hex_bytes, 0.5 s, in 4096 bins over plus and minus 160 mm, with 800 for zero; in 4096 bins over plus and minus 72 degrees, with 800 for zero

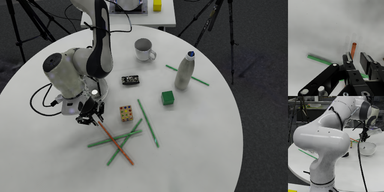R -205 773 264, 23 94 -25, 74 -1 67, 23. Camera 828, -1 89 45, 100 1 0

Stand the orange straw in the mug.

81D8088E2800800800BFD
